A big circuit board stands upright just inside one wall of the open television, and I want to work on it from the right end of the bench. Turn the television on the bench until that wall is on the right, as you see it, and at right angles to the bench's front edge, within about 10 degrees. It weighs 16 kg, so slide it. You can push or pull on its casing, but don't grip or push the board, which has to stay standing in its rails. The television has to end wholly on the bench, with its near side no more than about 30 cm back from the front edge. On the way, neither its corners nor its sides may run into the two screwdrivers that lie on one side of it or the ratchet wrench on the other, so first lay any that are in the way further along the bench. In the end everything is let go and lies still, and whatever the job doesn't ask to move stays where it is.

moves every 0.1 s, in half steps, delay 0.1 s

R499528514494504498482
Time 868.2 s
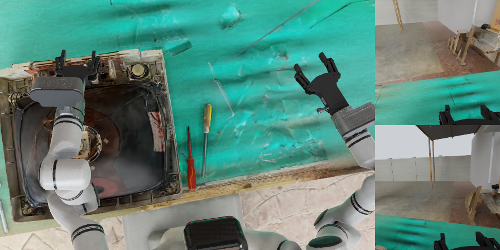C583 R598771313461528588591500541062e616789210 L460770316501557582600500498062e460772231

R496554526488506497482
R493562529486506499489
R489560528486508497500
R483562528486508497500e486504503
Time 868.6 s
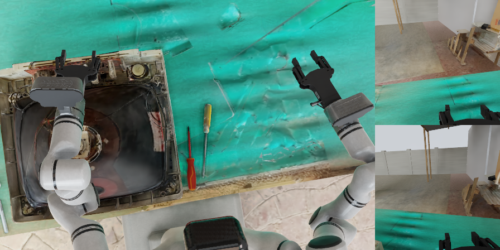C583 R597783319466537587593501536045e613789211 L460770316501557582600500498062e460772231

R481560527488506497500e494502500
R485560522489508496500
R477560521486508497500
R467558519486506497500
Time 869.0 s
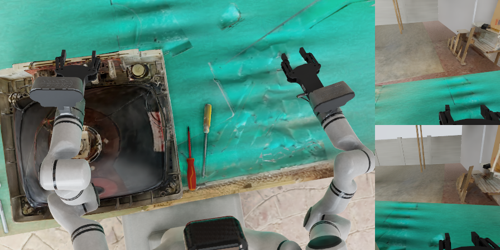C583 R593796324472546584595502531045e609790212 L460770316501557582600500498062e460772231

R464556514486506497500e491502505
R460558510486508497500e495500502
R470554510488506493500
R462552504489506496500
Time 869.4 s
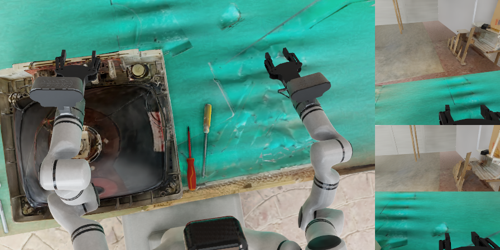C583 R586808326478555580597502525045e605791215 L460770316501557582600500498062e460772231

R451552498486508497500
R448550495486508499500e482500512
R448546490486506497500e493498512
R458546486486506492500
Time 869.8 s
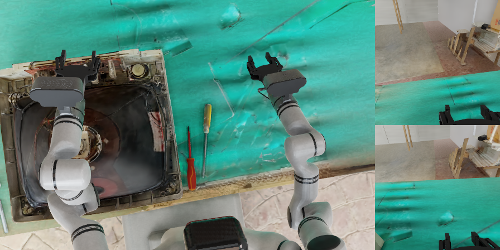C583 R576819325484563576598503519045e598792217 L460770316501557582600500498062e460772231

R453544482487506495500
R446542474486506497500
R449542467484508496500e589462568
R455538467486512492500e603450588
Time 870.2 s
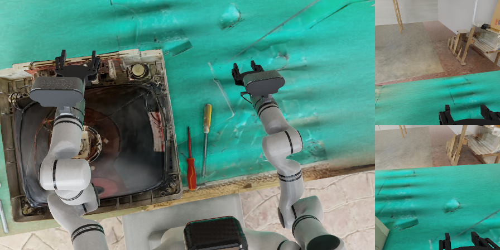C583 R564827320486571569599507513045e597790221 L460770316501557582600500498062e460772231

R480540464485508483500e560452582
R484534464484506485500
R463526462485506494500
R457528451483508495500e464490531
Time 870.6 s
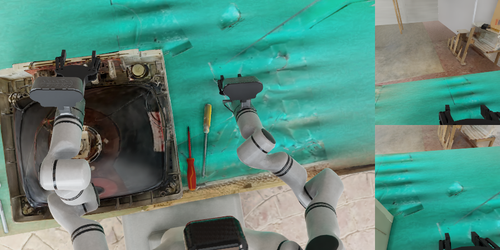C583 R558836311496580560600500506045e603784233 L460770316501557582600500498062e460772231

R461526446483508495500e462488530
R463524447485506494500
R467524442483508495500
R466522439483508495500e460490519
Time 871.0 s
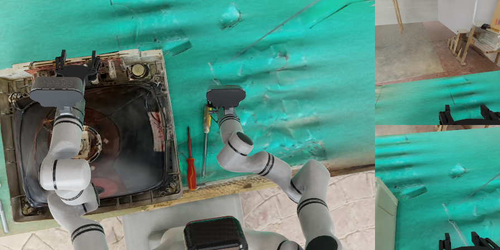C583 R552841300504587550600496499045e595783237 L460770316501557582600500498062e460772231

R469520443484508496500e470484522
R481510467491502496500
R488508471492502499500
R489508468490504498500
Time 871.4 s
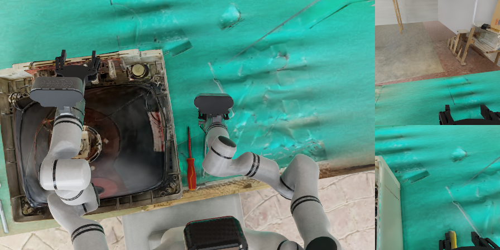C583 R548844292507590542600494495045e589781240 L460770316501557582600500498062e460772231

R487508467490504498500e489482522
R487506473494502500500e497476529
R497502486497500497500
R498502488497502497500
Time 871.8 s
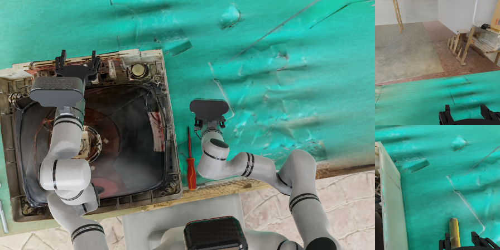C583 R546845286509592537600493493045e588779243 L460770316501557582600500498062e460772231

R495504485494502498500
R493504484e498480523
R493504484496502500500e502474527
R498500493
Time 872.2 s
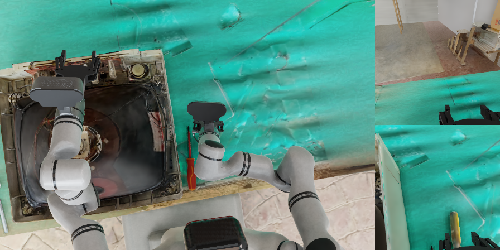C583 R545846283510594534599492492045e587777245 L460770316501557582600500498062e460772231

hold
hold
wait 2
R505520504
R508534507499500497500
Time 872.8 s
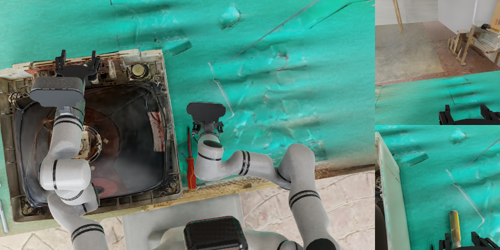C583 R545848283510594534599492492045e587775246 L460770316501557582600500498062e460772231

R510530508e509490510
R501524503e507486514
R503520508
R504520506
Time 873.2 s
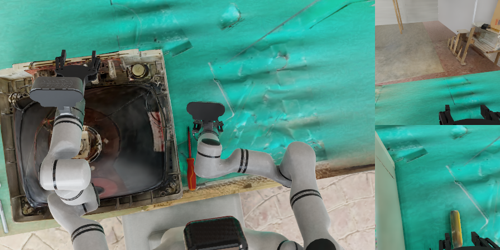C583 R546853284512594533599491492045e588775247 L460770316501557582600500498062e460772231

R501512503
R500510500
R498514499e502488512
R501516498e503486514
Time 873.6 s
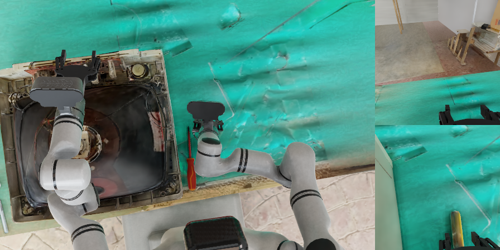C583 R546857283512594533599491491045e588774247 L460770316501557582600500498062e460772231

R502512505
R502510505
R499504502
hold
